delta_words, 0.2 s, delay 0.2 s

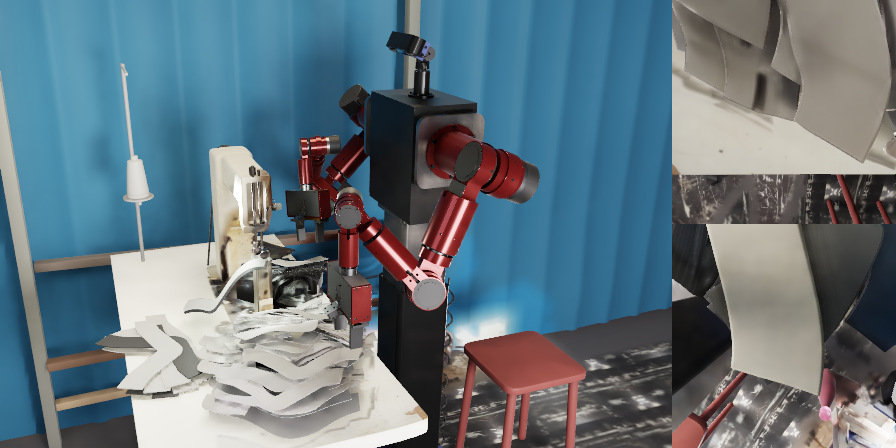R -78 754 1947, 7 97 -21, -72 20 66, 71. L 27 741 1330, 0 100 0, -36 0 93, 78. Camera 889, 0 34 94, 100 0 0

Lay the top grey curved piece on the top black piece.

R left 9 up 15 near 2 tipnear 1 open 1
